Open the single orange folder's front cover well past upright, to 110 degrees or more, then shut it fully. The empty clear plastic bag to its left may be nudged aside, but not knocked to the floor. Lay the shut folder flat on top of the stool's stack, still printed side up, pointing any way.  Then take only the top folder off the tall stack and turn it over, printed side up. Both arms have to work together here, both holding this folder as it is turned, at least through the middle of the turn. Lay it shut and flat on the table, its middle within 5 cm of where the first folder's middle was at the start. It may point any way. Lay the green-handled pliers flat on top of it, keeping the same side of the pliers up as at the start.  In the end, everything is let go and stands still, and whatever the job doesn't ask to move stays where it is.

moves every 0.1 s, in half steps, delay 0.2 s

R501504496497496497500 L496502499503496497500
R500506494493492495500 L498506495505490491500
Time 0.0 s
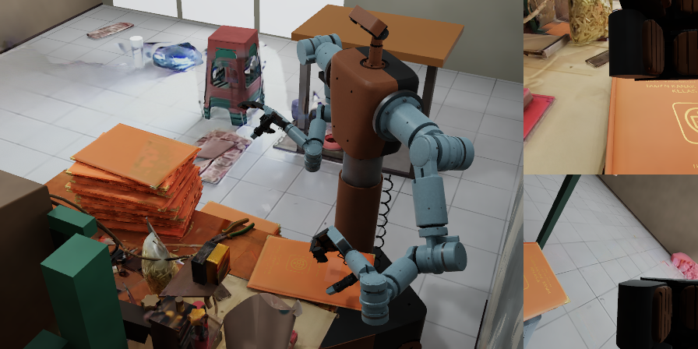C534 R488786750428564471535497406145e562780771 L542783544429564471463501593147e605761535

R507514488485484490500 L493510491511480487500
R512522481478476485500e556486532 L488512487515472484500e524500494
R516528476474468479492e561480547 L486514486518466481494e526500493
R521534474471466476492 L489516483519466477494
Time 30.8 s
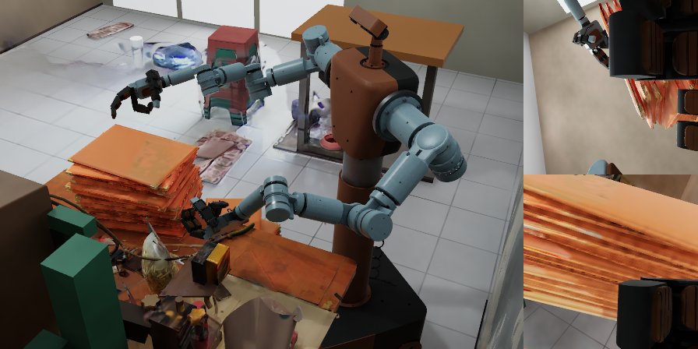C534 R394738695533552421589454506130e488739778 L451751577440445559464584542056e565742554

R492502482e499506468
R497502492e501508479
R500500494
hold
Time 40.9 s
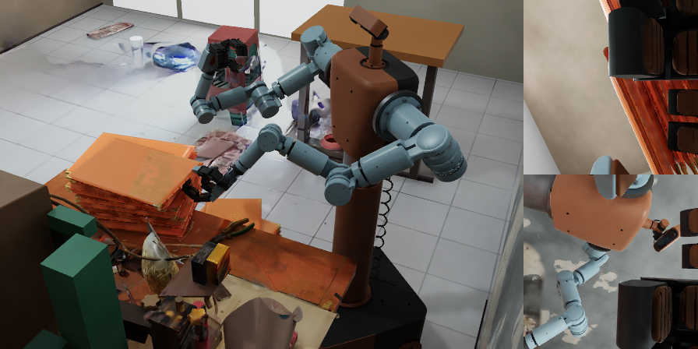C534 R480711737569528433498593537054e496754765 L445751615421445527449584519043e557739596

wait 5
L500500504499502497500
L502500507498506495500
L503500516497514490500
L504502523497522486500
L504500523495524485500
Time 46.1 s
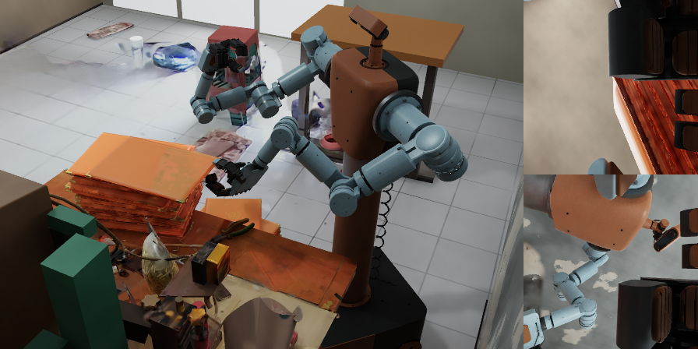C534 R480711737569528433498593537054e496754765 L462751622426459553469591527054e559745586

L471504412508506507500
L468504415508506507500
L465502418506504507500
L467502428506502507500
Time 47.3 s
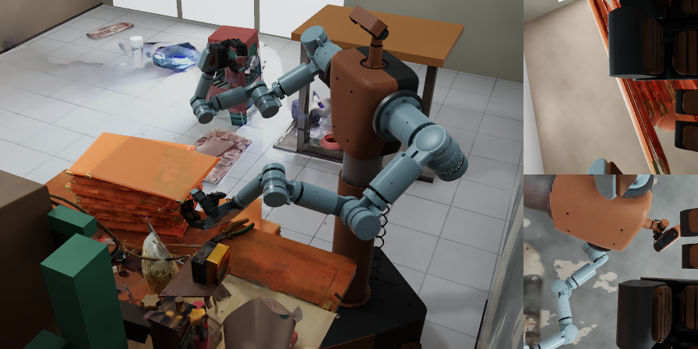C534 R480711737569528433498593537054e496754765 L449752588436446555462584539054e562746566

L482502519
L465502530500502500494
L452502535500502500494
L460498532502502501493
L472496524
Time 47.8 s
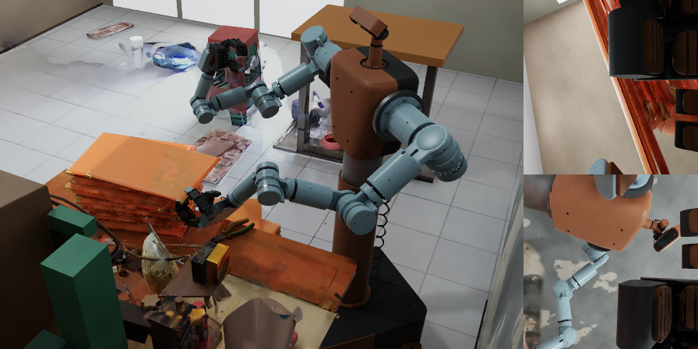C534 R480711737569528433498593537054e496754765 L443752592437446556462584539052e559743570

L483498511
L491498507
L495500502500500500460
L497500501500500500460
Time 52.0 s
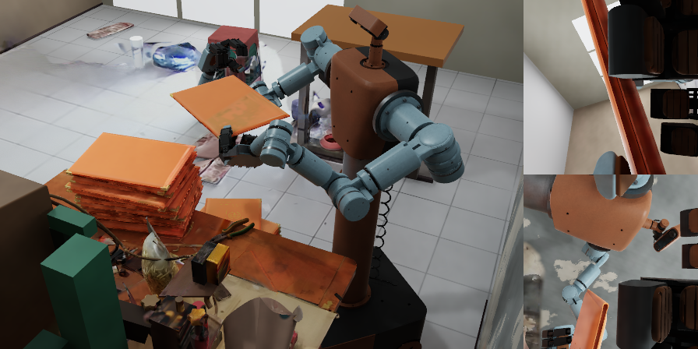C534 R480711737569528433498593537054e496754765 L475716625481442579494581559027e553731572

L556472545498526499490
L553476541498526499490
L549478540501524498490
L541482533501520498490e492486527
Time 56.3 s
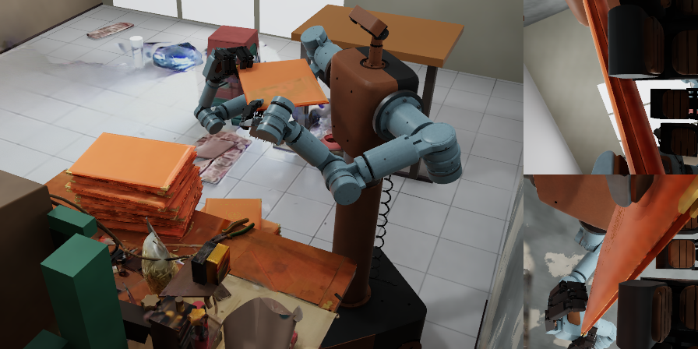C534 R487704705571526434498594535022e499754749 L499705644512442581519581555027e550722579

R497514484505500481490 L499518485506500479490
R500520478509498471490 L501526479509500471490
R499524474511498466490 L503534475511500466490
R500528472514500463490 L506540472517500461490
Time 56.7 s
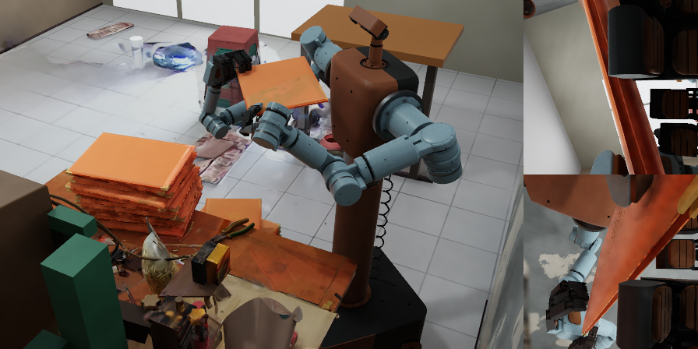C534 R487706703574519435510592538022e504760750 L499708641504438579529576558027e550723579

R501526470517498460490 L509546471520498458490
R503524469520498458490 L513548471520498458490
R503522469522498459490 L517546472522498459490
R505522470521496461490 L520546475523496462490
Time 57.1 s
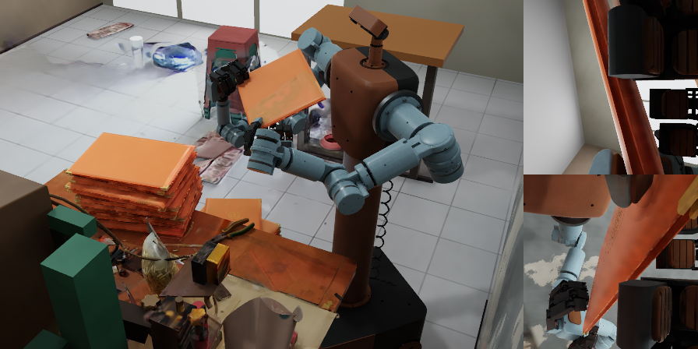C534 R486710697577507437531582547022e516770754 L500715636487432572546560565026e551727577

R505520470523496462490 L524546477523496462490e527562485
R506516468524494464490 L527546478525496462490e532566482
R506516468523492468490 L529544479525496462490
R504512467524490471490 L532542482527496463490
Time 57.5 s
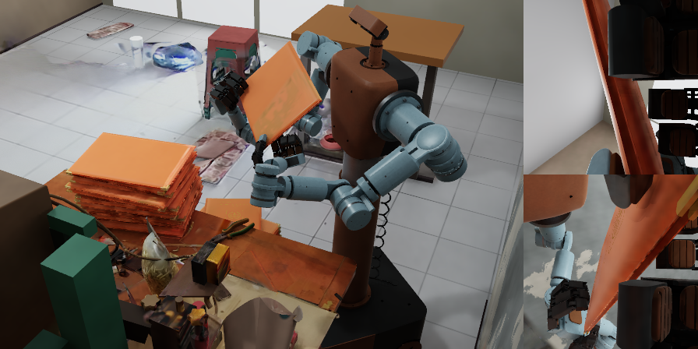C534 R487715689579492439553557562022e533779760 L505726630461427557559529576026e556741576

R504510467524490471490 L534538483527494463490
R504510467524488471490 L536534484527494463490e554570503
R505510465522488470490 L535530486529494464490e560568499
R503510463521488472490 L537530486529494464490
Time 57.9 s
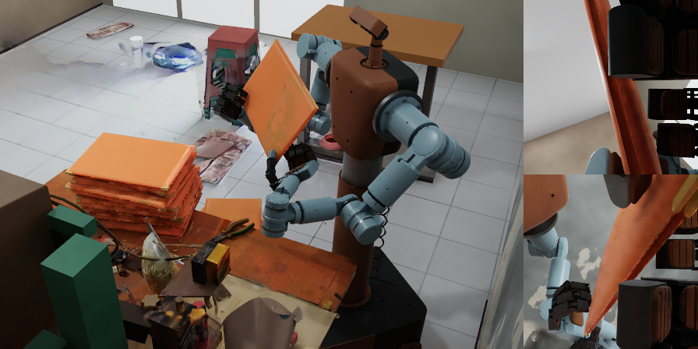C534 R487717682581484444558531575022e541781763 L512734626439432541559496581026e565755578

R503508465522486470490 L539524487527492463490
R501508464522488470490 L538518489526492465490
R501508464520488471490 L538514489528492466490e573550517
R501512464518488468490 L537510488527494463490e579546506
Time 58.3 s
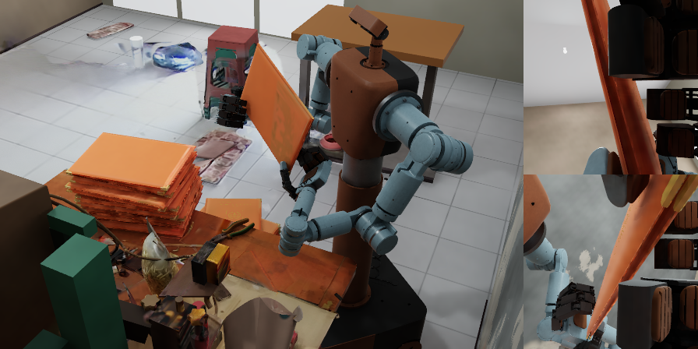C534 R487720673581474448555504583023e543781766 L520739624420446526549465580025e577768582

R501514464519488467490 L537510488523496462490
R502514467517490466490 L533504487522494464490
R501514468515492465490 L531500486523494462490
R501516468513494464490 L527496485523494462490e566522517
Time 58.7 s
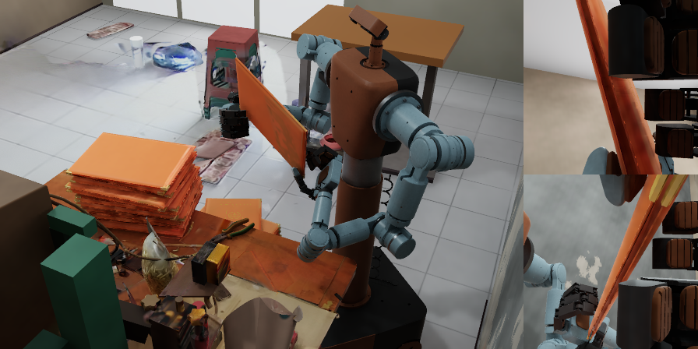C534 R487724666577461449545478586023e540781765 L527741621406467513532439572024e591777587

R501518468513494464490e480494484 L525494484522496464490e566520512
R501522470517494461490e474492484 L525494484519498460490
R501524470519496462490 L522492483519496460490
R502522471517498461490 L518490481520496463490
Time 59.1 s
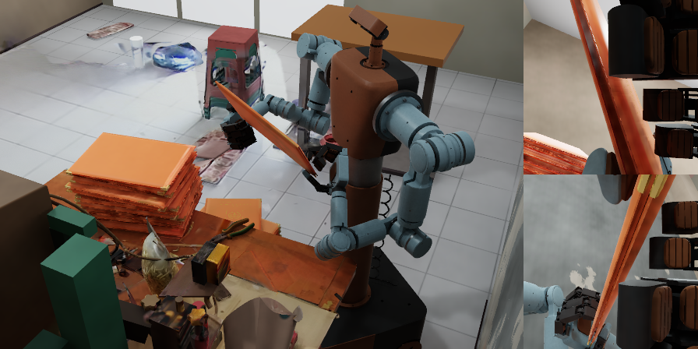C534 R486729659566446447531456584022e538780760 L533740618400495507508421561023e604781592

R503522469519496462490 L516488480519496460490
R505524470519496460490 L515486478519496460490
R505522470517496461490 L513488477519494462490
R506522472515496465490 L510488478516494463490
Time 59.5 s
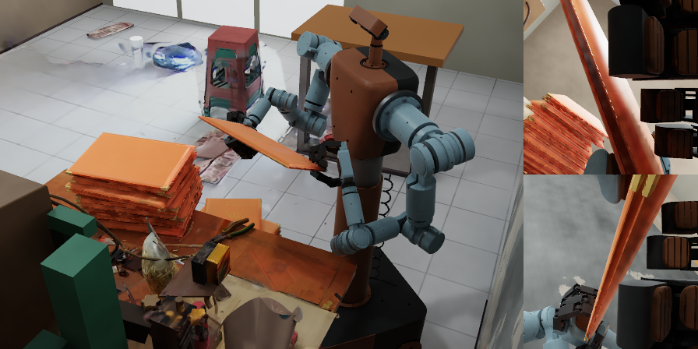C534 R487736652549437440513437576021e533777753 L536737614403525507481415549021e613782596

R505520474515496467490 L510490478515496465489
R504516478512496473492 L507492481512496475491
R504512482510498478493 L504494484510496480491
R504508489505500487493 L504496491508498486491
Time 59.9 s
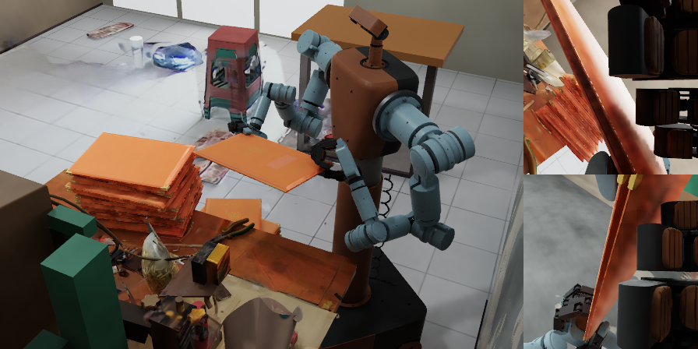C534 R488741647534434433493427568012e529773744 L538734609413549509457417537018e619783597

R503504493503500493493e484494503 L502498494503498493491
R500502496e483496506
hold
hold
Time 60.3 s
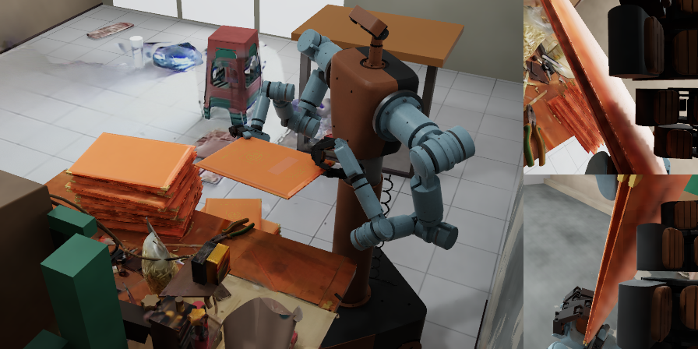C534 R489743644528434430485426565012e526771742 L539733608418556510449420532018e621783597

hold
L500500500500500500514
hold
hold
L500500500500500500488
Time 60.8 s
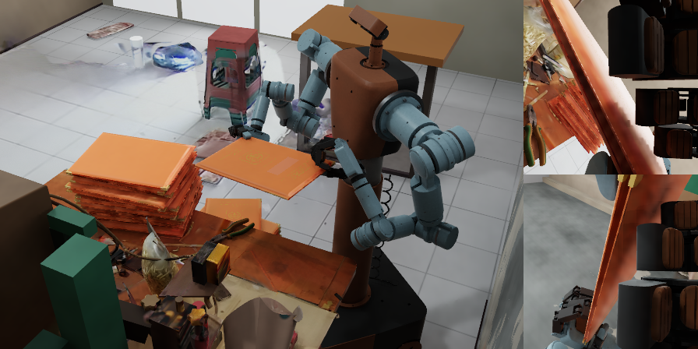C534 R489743644528434430485425565012e525771742 L539733608418556510449420532022e621783597

L500500500500500500488
L500500500500500500495
hold
hold
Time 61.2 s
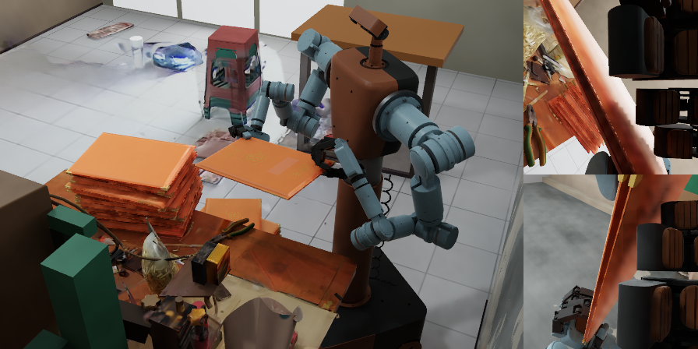C534 R489743644528434430485425565012e525771742 L539733608418556510449420532018e621783597

hold
L503500499500500500512
L505500498500500500512
L510500495500500500518
L515498493500500500514
L527498485500500500523
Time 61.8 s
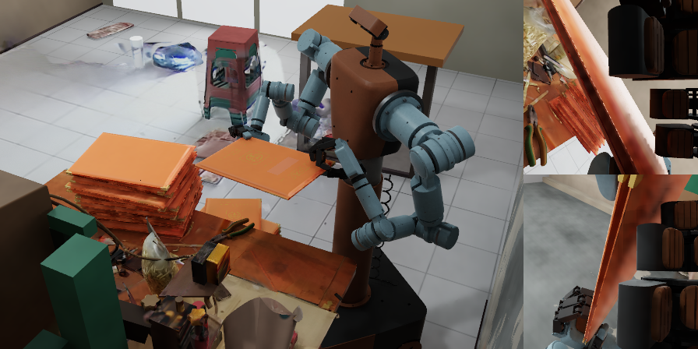C534 R489743644528434430485425565012e525771742 L540733607418556509449420532029e622783596

L540498479500500500519
L550498474498500499512
L556498472498500499505
L540498479e517500496
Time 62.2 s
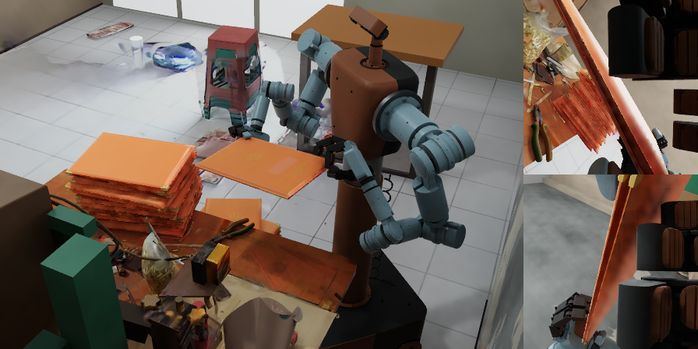C534 R489743644528434430485425565012e525771742 L546732603418556510449420532052e626783594

L525500486e500500506
L512498492
hold
hold
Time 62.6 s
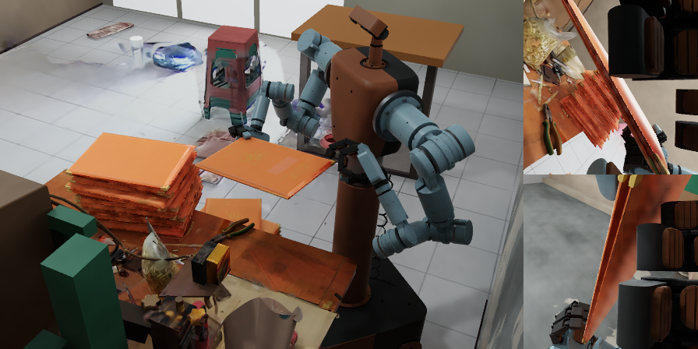C534 R489743644528434430485425565012e525771742 L554732599418557510449421533055e630783592

hold
R503506497 L498494482500496500500
R507510494501498503493 L498488467500492500500
R514522486502496505493 L495476434500484500500
R520532482502496505493 L494466404500476500500e466506453
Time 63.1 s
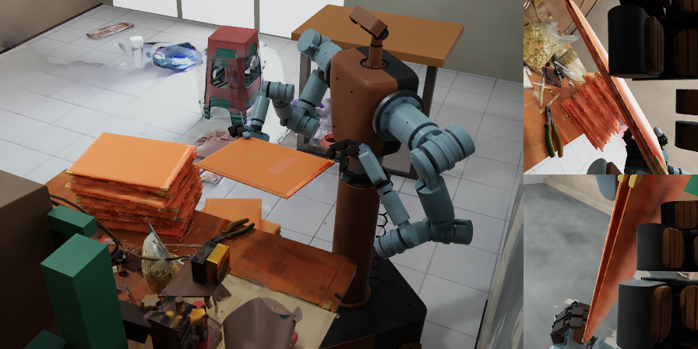C534 R489743644528434430486425565012e526771742 L554731597418557508448420532055e629784591

R530546473502494505493 L492462390500472500500e459504444
R537556465503494508493 L490458385499470502500
R543564461505496504493 L490458389497472501500
R550566457506496502493e527508502 L492458392497472501500
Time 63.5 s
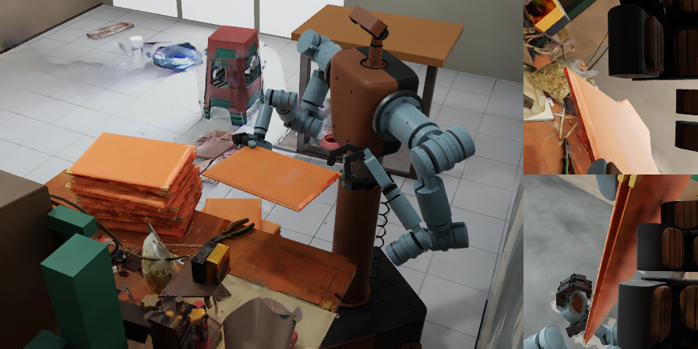C534 R494750639534436431487424564012e530773743 L553724577418557494443421521055e625784580

R553566456507498498493e527506497 L494466408498476499500
R555566457508498497493 L496472426500482500500
R555562457506498496493 L497482452499488502500e483492472
R555564457506500496493 L498488471500492500500e485496484
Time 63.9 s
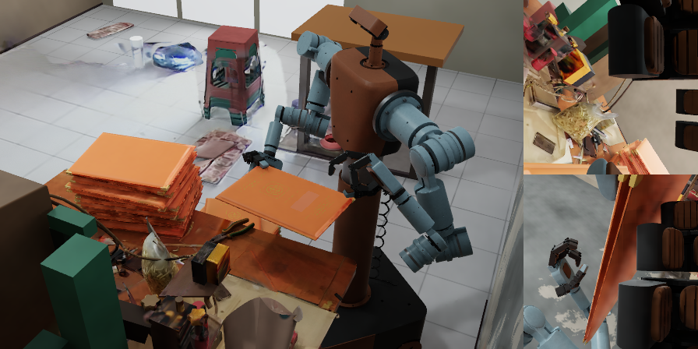C534 R504764630536440429487421560012e536775743 L551717556421557479440421511055e623783567

R557564455505500498493 L499494487
R557562455506498496493e518496486
R546562464506500496493e504494489
R533564474507500498493
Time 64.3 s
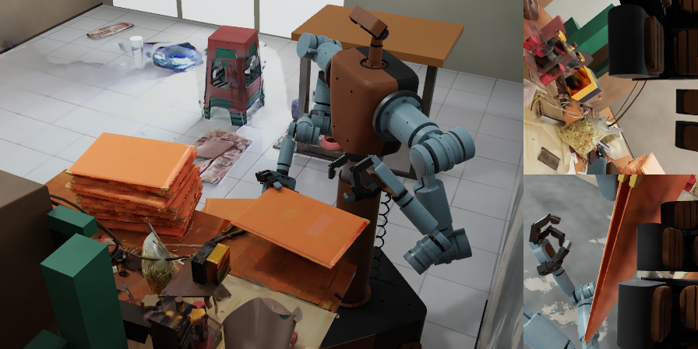C534 R515778621534442426484419556012e544775739 L550715550422557475440421507055e621782563

R521556484508498497493
R512548492506498496493
R505532498
R503520499503500499493e481500504
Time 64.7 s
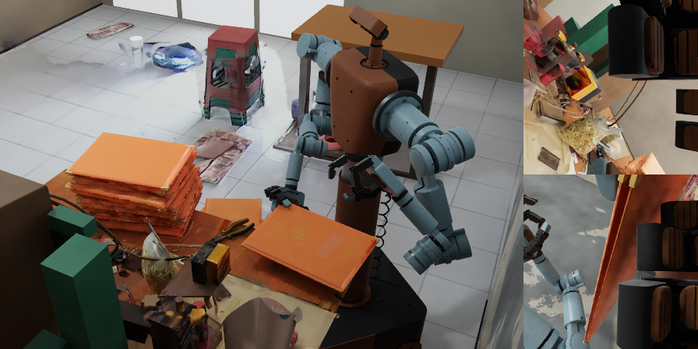C534 R522791616533445423482417552012e545774737 L550715550422557475439421507055e621782563

R500510500e481498504
hold
hold
hold
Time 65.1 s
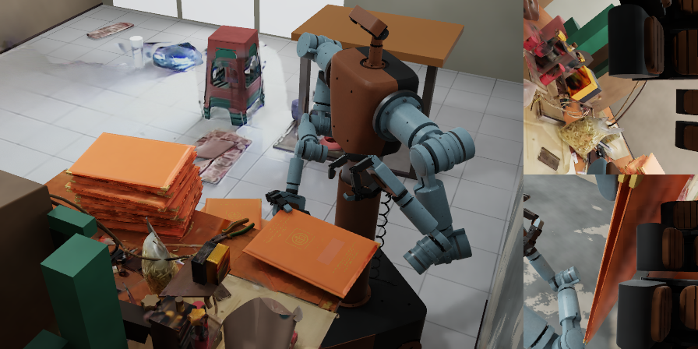C534 R522794615533446423481416551012e543774737 L550715550422557475439421507055e621782563

hold
R502504501503500499493
R502510501
R501520498507502498493
R500530500513502499493
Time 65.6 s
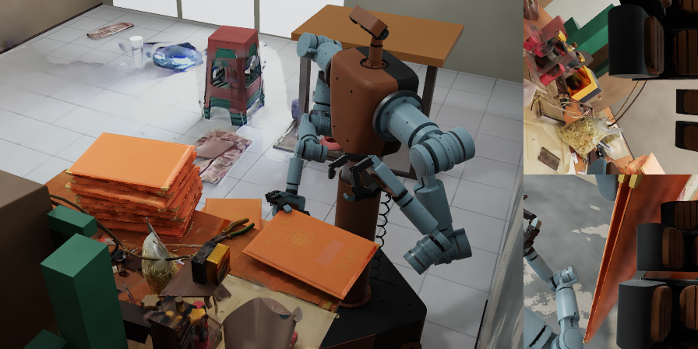C534 R522795616533446422481416550012e543773737 L550715550422557475439421507055e621782563

R503530499514500497493e476490489
R501530498514500497493e475488488
R498526499513500501494
R500522500509500499494
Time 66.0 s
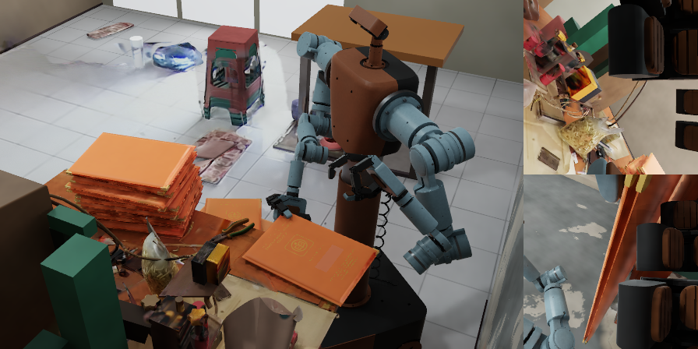C534 R523801615530452418479412543011e542772735 L550715550422557475439421507055e621782563

R502514501
R500508500503500499494
R500504500e483496500
Re483496500
